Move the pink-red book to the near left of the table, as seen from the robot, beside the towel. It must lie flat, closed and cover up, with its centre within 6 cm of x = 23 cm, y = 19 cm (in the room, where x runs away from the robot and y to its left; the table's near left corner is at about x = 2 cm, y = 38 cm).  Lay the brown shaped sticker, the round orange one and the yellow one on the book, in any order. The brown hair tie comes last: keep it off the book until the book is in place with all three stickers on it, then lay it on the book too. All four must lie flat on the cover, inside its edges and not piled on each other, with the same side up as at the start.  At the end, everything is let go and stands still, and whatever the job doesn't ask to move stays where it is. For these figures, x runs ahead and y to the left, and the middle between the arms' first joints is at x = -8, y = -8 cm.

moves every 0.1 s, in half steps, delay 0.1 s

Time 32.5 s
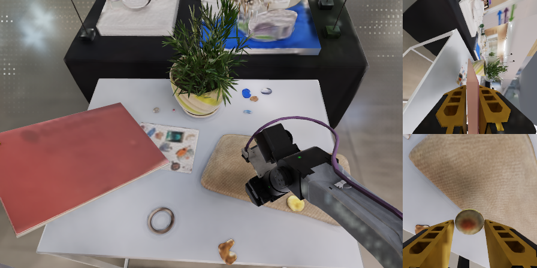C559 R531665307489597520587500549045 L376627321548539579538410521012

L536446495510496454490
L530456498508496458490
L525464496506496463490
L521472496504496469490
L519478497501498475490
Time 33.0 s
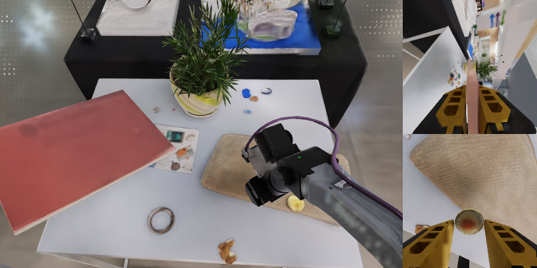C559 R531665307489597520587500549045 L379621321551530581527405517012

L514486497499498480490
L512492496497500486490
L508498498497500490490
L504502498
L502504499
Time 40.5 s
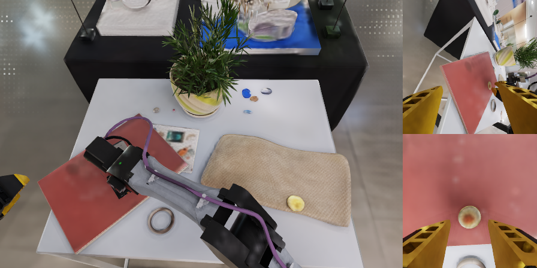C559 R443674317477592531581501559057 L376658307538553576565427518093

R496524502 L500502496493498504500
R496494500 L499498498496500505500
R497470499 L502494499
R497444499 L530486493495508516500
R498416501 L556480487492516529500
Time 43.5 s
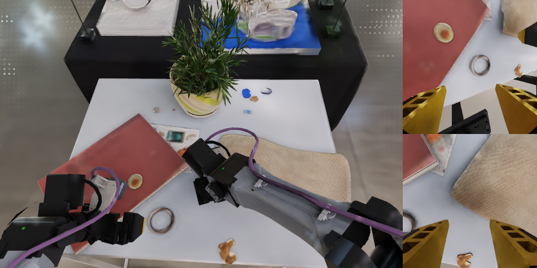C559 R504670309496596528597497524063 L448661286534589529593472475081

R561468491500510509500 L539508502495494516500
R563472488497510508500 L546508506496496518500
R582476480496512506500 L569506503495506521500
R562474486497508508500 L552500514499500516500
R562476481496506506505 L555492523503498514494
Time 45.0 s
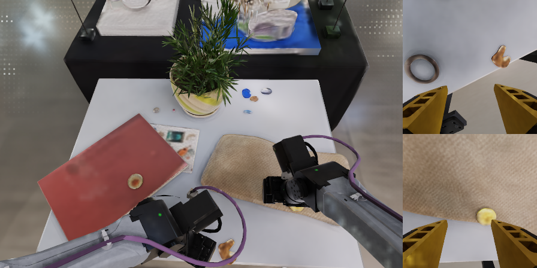C559 R548670305504597524600497493067 L487668275512599505587492451076

R557492480496502506500 L567512504498510514500
R523488484499496507500 L554512504498508514500
R500484487502490508500 L539512502497506515500
R490484489502490508500 L536514500498508517500
R490484489502492508500 L528516497498508517500
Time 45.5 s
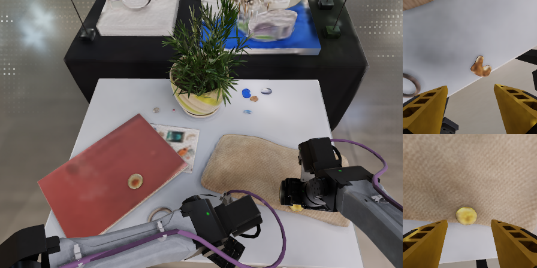C559 R557672303506597521599496487067 L501670273509600502582494444076

R491484491502494508500 L519514497498506517500
R493484490502494508500 L513514500497504515500
R493486490501494506500 L510512502498504514500
R495492489 L510514502498504514500
R499500489 L511514499497504515500
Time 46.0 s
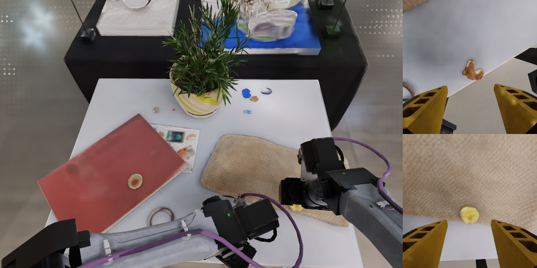C559 R556669303503597525600499491067 L506671272506600501580496441076

R502504490 L512514501497504515500
R503502492 L505514502498504514500
R504502494 L498512501497502513500
R503502496 L494512501499502512500
L493512504499502512500
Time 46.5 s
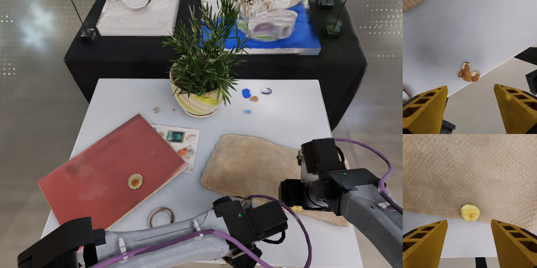C559 R556669302502597523600500492067 L509671272504600500579497439076

L495510503498502510500
L495510503498502510500
L495510503498502510500
L496506505499502507500
L496502505
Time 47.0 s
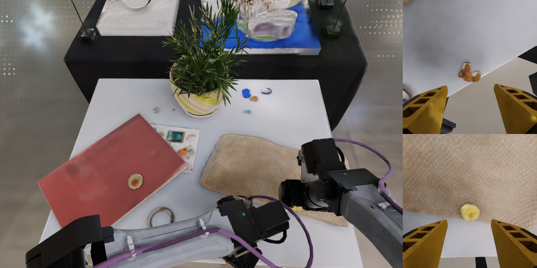C559 R556669302502597523600500492067 L509672272501600498579499439076

L497500504
L497500504
L500500504
hold
hold
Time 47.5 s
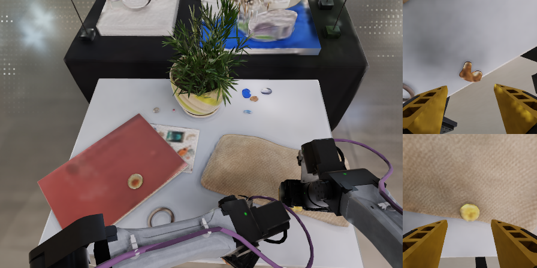C559 R556669302502597523600500492067 L508672272499600499579500438076

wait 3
R500512500 L498516501
R501526497 L498530501
R499536498 L497540499
R498534510 L497546499
R497528520507502501500 L497546499
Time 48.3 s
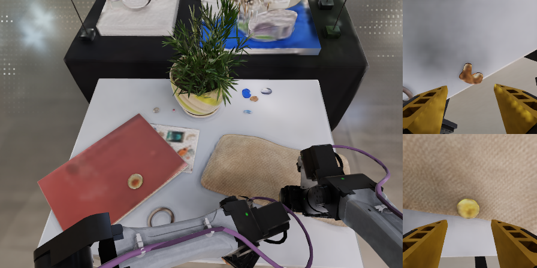C559 R556673299502598520600499492067 L508675272498600498579501438076

R498522521507502501500 L503536501
R498520521507502501500 L504530503
R497520520 L503528501
R497522520 L500532500
R498524517 L497534499
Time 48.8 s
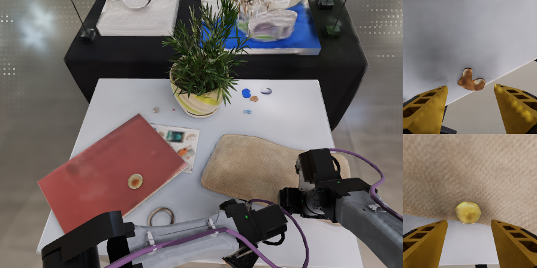C559 R556677299502598521600500492067 L508679272498600498579500438076

R498522517 L497534499
R498516517 L498526501
R498510517 L500518500
R498508517 L500514500
R498508514 L497514499
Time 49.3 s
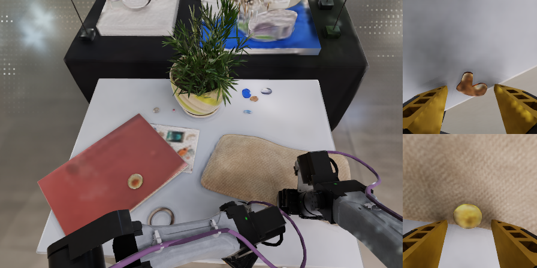C559 R556679299502598521600500492067 L508682272498600498578500438076

R497508513 L497514499
R498506510 L497514499
R497502508 L497510499
R498502505 L497510499
R499500503 L495510498
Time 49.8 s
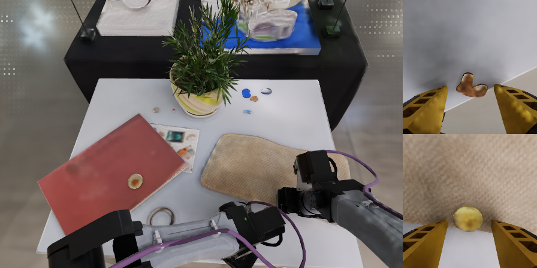C559 R556680301502597522600500491067 L508683272498600499578500438076

L495510498
L495510498
L495510498
L495510498
R499500503 L495510498
R498500505 L495510498
R498500505499498498469 L495510498502498499471
R498498505500500500469 L495510498502498499471
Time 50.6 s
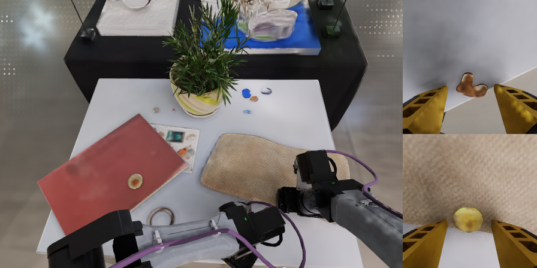C559 R556680301502597523600500491060 L508683272499600499578500438069

R500498504499500498484 L494510496500498500485
R502498504497500499493 L492510497500498500494
R502496504499500498493 L492510497500498500494
R502496504499500498493 L492510497501498502494
R499478503 L488492502501498502504
R502460504 L481474507
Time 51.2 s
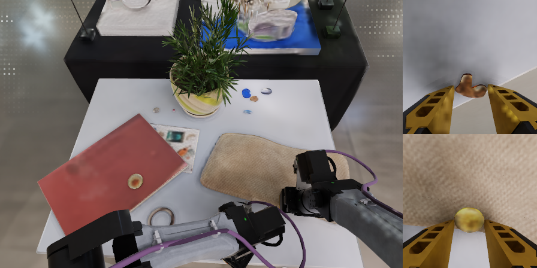C559 R556681302502597523600500490045 L509683272499600499578500438053

R502428504 L470440529
R502402499 L453408549
R502416495 L460410545
R503444487 L481426528
R504478478495500498490 L491456505
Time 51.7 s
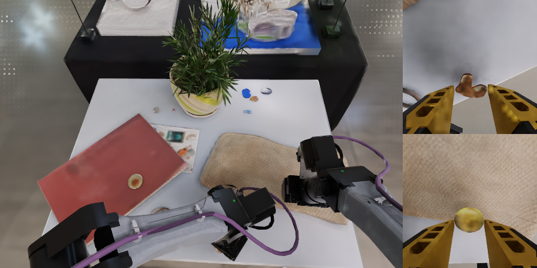C559 R556669305502597526600501490045 L504676279499600499580501440053

R503488480493500499490 L493472495
R503486487 L495472496
R503484492 L498472496
R501484497 L502472499
R501484502 L505476502
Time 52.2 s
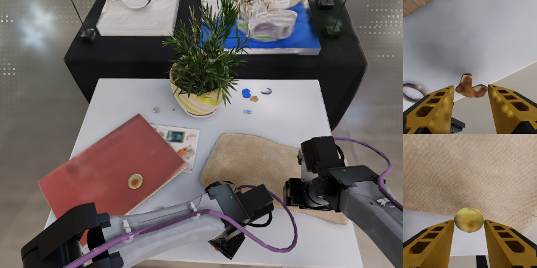C559 R556669302502598521600500490045 L502673278497600499579502439053

R500488504 L505486502
R501496502
hold
hold
hold
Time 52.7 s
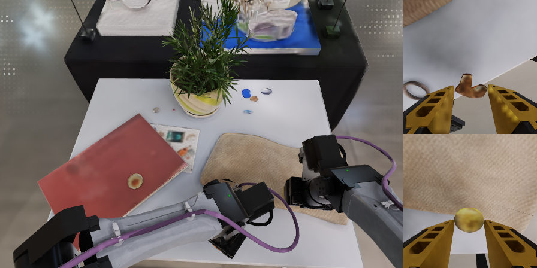C559 R556667302502597523600500490045 L503671279499600500579501439053

L478498514
L454494528
R482500505502496499490 L430492538497498499500
R467500510503494501490 L410496544
R454500515503492501490 L408500540496498505500
R465500516 L432506521496502505500
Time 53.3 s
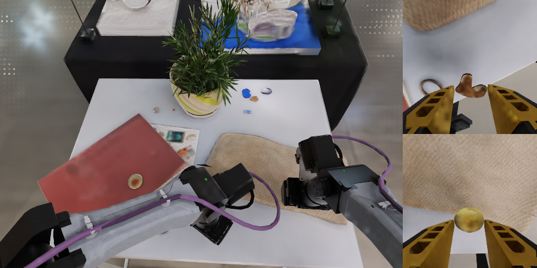C559 R553667302501597523600500493045 L494667286501600501581500441053

R455502521502496499490 L436506520496504505500
R442508523499494498490 L429508523495504503500
R424510528501492497490 L414506533495500503500
R447510523 L431508522495500503500
R448508527503498496490 L435508518495504503500
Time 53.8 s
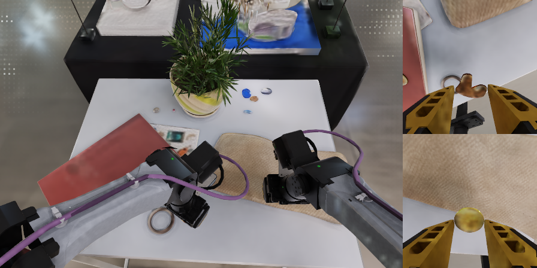C559 R541666305498597523600502502045 L481666295501600501582500443053

R443506534503496496490 L431512520495506503500
R425506538505492497490 L418512529495502503500
R445510528504496498490 L433512519495502503500
R446512526503496496490 L438512519495504503500
R440510533505496497490 L433512519494504501500
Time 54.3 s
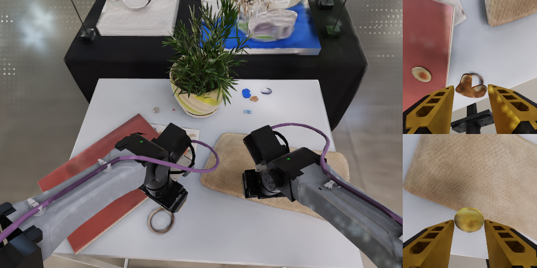C559 R529665309496597524600502508045 L469665302501600502583500444053

R423510538505492497490 L418512529494502501500
R442512528505494497490 L436512520494502501500
R443512529504496495490 L442514519494504501500
R440512531504496495490 L441512526494506501500
R423512538505492497490 L426512536494502501500
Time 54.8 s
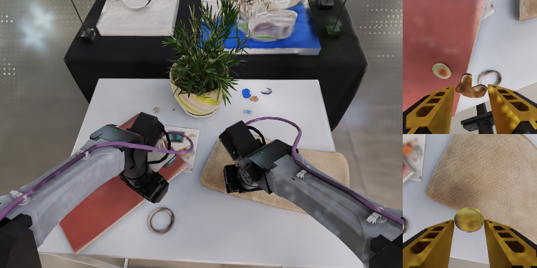C559 R517665313494597525599502515045 L456665308500600501583501444053

R445516524503494496490 L442514532
R447518520502494495490 L445518533494504501500
R442518523502494495490 L442520532493504499500
R425518530504490494490 L427518542493502499500
R445522519501494493490 L442516532493502499500
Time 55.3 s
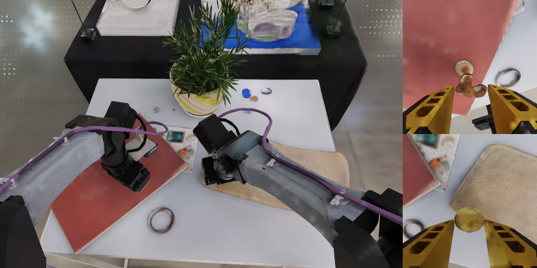C559 R502663319490595528597504522045 L443665315500600502584501446053

R448524518500494491490 L446518530493504499500
R447524519500494491490 L441520530493504499500
R433524523500490491490 L426520540493500499500
R448526513498492492490 L441520530493500499500
R450528512498492492490 L445520528493502499500
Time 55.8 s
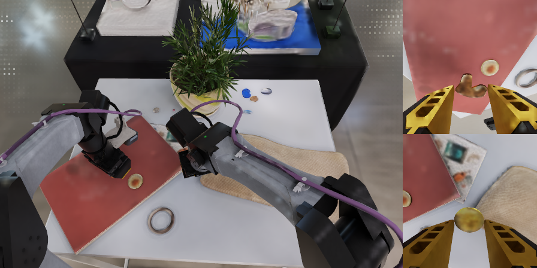C559 R488663324487594530595504529045 L430665324500600503585502447053

R448530513497492490490 L442522528490504498500
R431530520499488489490 L427524538490500498500
R447534511499490489490 L440526527492500497500
R448536509499488489490 L447538520492500497500
R444536513498488488490 L452550520490502498500
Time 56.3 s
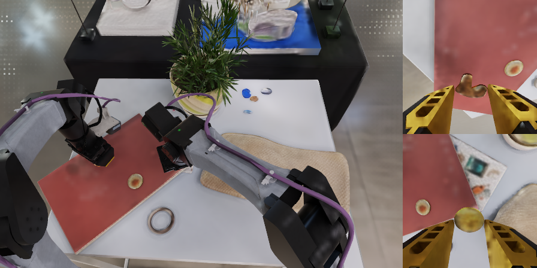C559 R475662327484594530594504535045 L418664332499600503585502448053

R429534523501486488490 L443558529490500498500
R425550521501484488490 L456564520492500497500
R432568512497484486490 L475564508494500496500
R452574507496486484490 L491556505
R478584500496490484490 L496558506
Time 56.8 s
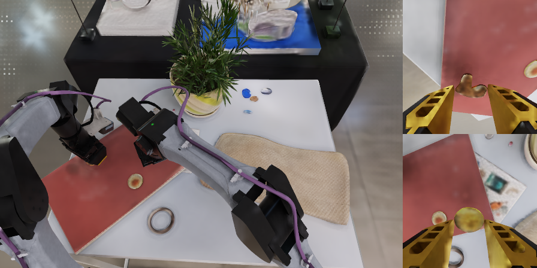C559 R459663333481593532591505542045 L411670335500600500585500447053

R501586493496494484490 L496562502
R508578494498496488490 L498564496
R507582496498496488490 L498562496
R500572500500496491490 L498554496
R494558505503498496490 L498548496
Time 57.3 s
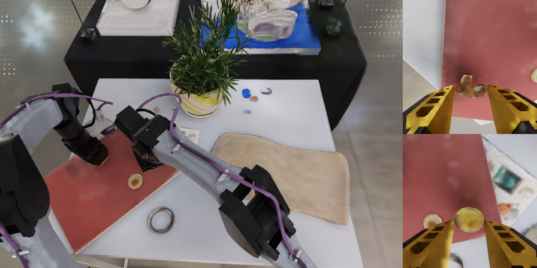C559 R459670332484595528590502544045 L410673336499600501585501447053

R496558505502498495490 L499546494495498498514
R497556504501498493490 L499546494495498498514
R497552504502498495490 L498544492495498498510
R497550504502498495490 L499538494
R497552504502498495490 L496522497
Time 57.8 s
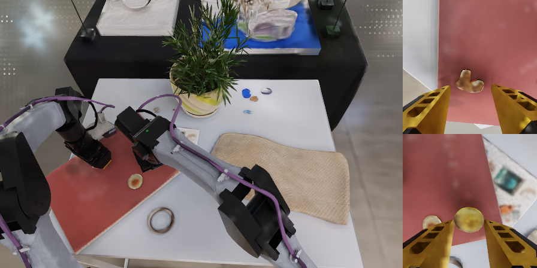C559 R458671332483594529590502544045 L411677335500600499585500447066

R498548501501498493490 L496506502
R500536500501498493514
R499518498500498496513
R500500500502498499509
R503496501
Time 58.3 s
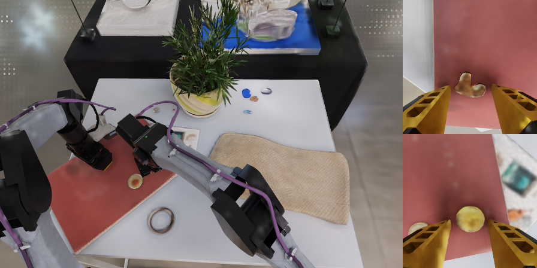C559 R458678332486595529589500546056 L410679335500600499585500447066

R503496501
R504496500
R504482500 L501486497
R504468498 L502472499
R504440498 L502444499
R504414498 L502416499
R528408493505498504505 L503420501
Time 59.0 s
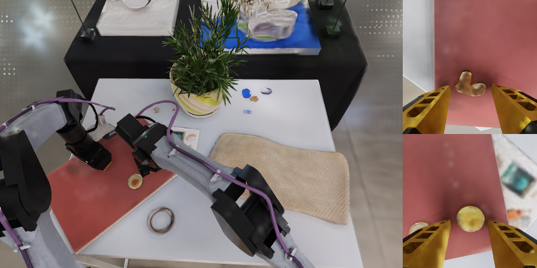C559 R458676332486595529589499546056 L410678335500600498585499447066

R559426479505494506505 L501434497
R581442469507492505500 L504452491
R565420487516490519505 L526454476502502499507
R547402507524488528505 L550452461504502500507
R545402508525488530500 L570452444
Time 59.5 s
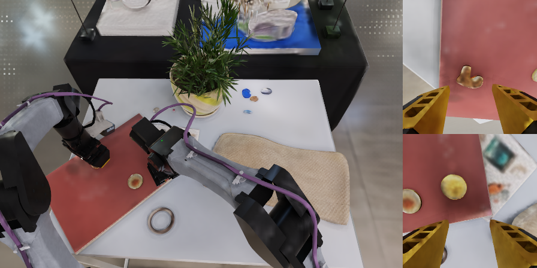C559 R472672324489596527587496550064 L410674334500600496585498448071

R522418509521488527500 L563456461
R521426502518488527505 L565462469507502501506
R528432497517486525505 L566468466507498501506
R545430488516486523500 L575470453507498501500
R530428498516488523500 L560468469509500500500
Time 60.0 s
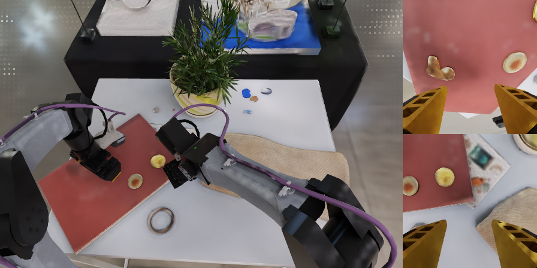C559 R484665322481592534584497554069 L422671323500600494585497447078

R527424500517488525505 L560466472512498501507
R529428496518486527505 L562470468511498499507
R546434485516484523500 L575472454509498500500
R532434492514486522500 L562472468509500500500
R527430495516486523506 L560474469511498499506
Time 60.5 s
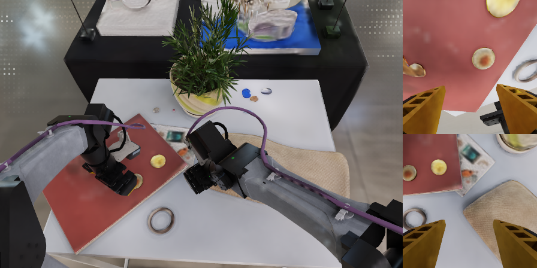C559 R496660319475589538581498558074 L434669313499600495584498445084

R530434489517484525505 L562478463508496498506
R548438480516482523500 L574478451508498498500
R532438488515484521500 L560478467508498498500
R527434491518484522505 L559484465508496498500
R531436486518482522505 L561492462508494498500
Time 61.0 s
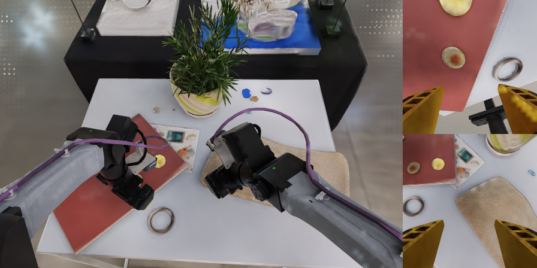C559 R507654316467585542579499562080 L445668305499600496583499445089

R546440476518480522500 L575498448507496496500
R533440485515484521500 L559494465507496496500
R528440485517482520505 L557500471509494495500
R532444479515478520505 L560508469509494495500
R542448472515478520500 L567516459509496495500
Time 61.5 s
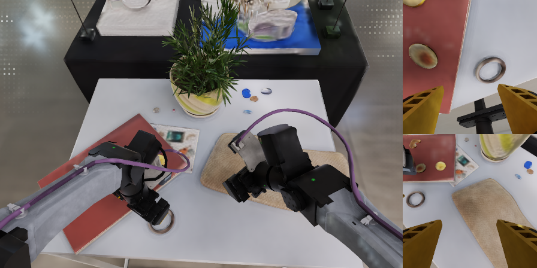C559 R518649313460579546575500566086 L455671296497600495583499445089

R535448475514482518500 L559508470511496495500
R522456468510480515505 L538496491512494492500
R517464467506478515505 L523486506512494492500
R517470467505480513500 L518482509510496493500
R516470469505484513500 L514482506508498494500
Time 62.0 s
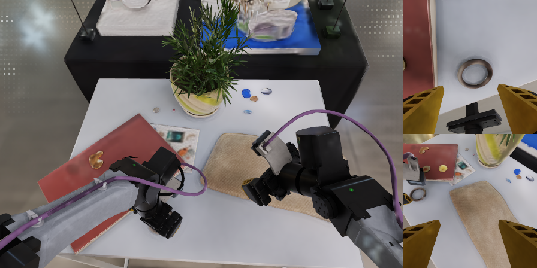C559 R527644312454573550572498569092 L461675291497600496584500445089

R506470468505484513500 L513482504508500494500
R502470470505484513500 L513482504508500494500
R501472472502486512500 L513486503506502495500
R502474474502486512500 L509492500
R502472474502488512500 L506496499
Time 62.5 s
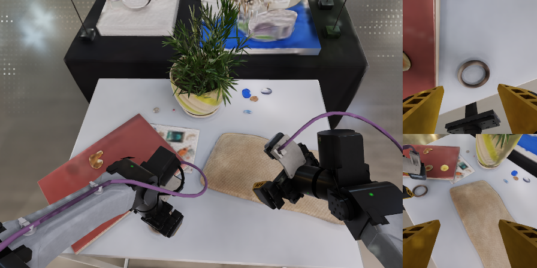C559 R532642310451571550569498572092 L462673291499600499584500446089

R501470475504488512500 L504498500
R493470477504490512500
R489474479504490512500
R488476481501492511500
R488478481501492511500
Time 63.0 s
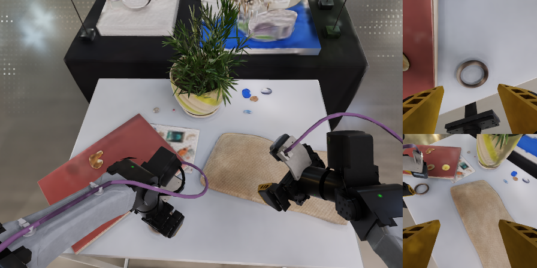C559 R534641309449571549568498573092 L463673291499600499584500446089

R489478483501492511500
R487476484501494511500
R488478486501494511500
R491484491502496508500
R495490496
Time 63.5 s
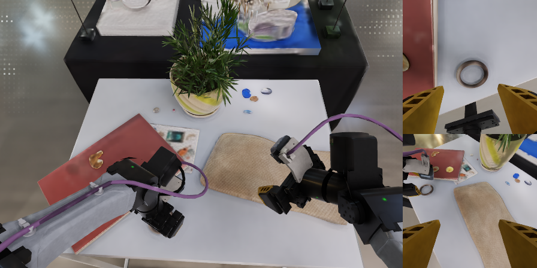C559 R533639307445569548566500575092 L463673291499600499584500446089

R498494501
hold
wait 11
L504514498
L506528495
L506540495
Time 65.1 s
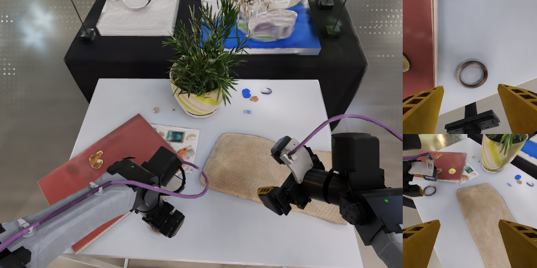C559 R532639306444568547565501576092 L464673292500600500584500445089

L500550491
L491554487494496505500
L490550485492496506500
L490546485494496505500
L488544486494498505500
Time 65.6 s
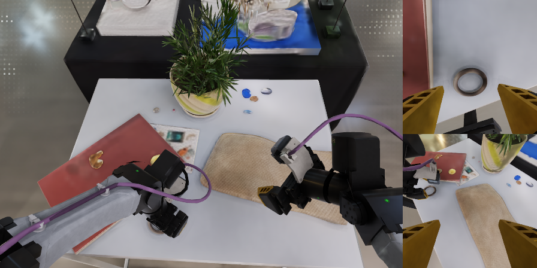C559 R532638307444567548565501576092 L465677293502600502584500445089

L487546484492498506500
L486546482492498506500
L484546481492498506500
L484540481492498506500
L486534482492498506500
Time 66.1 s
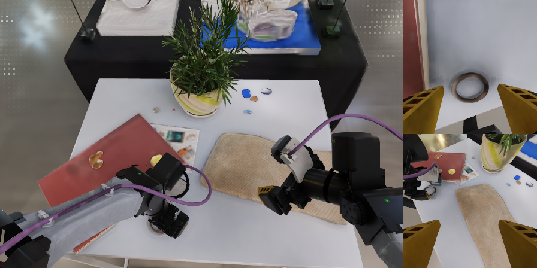C559 R532638307444567548565501576092 L466680293502600503584500445089

L486530482490498507500
L484528481490498507500
L484528481490498507500
L484528481490498507500
L486524482492498506500
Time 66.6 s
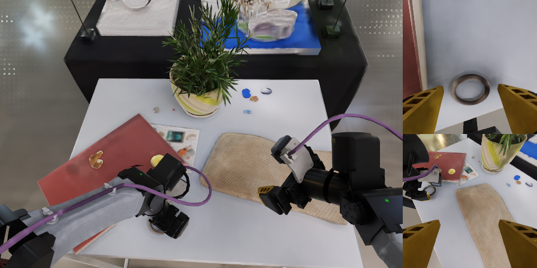C559 R532638307444568548565501576092 L465681293501600502584500445089

L489514488496498505500
L491512491
L491510491
L490512489495498503473
L490512489495498503473
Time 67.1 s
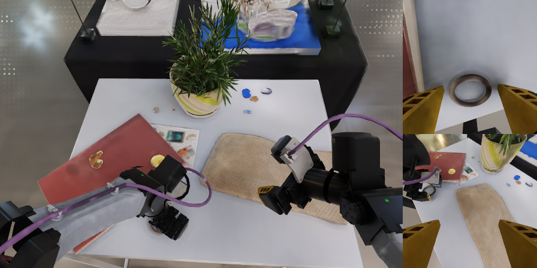C559 R532638307444568548565501576092 L465682292501600501584500446083

L492510488495500503485
L492512488495500503494
L490510489495500503494
L490510489495500503494
L492492488495500503504
L492474488
L492442488
L492408488
L497412499
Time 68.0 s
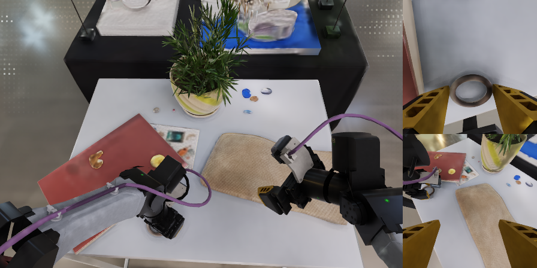C559 R532638307444568548565501576092 L464681291499600499584500446069

L498434501
L493466490
L491478487
L495478494
L500478500
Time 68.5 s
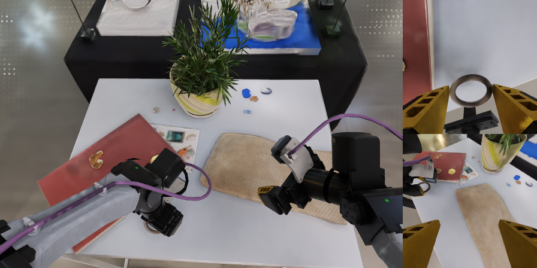C559 R532638307444568548565501576092 L464674290499600498584500446069

L502482504
L502490504
hold
hold
hold
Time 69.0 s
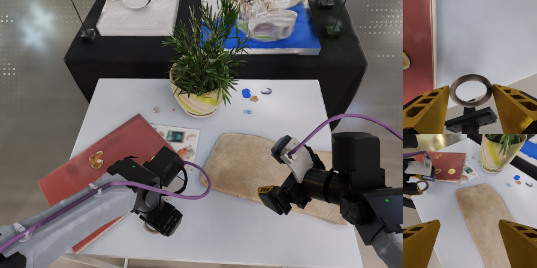C559 R532638307444568548565501576092 L464671290499600499584500446069

hold
L475492508
L449482515502498499500
L424478519
L414482517
L413488514497504504500
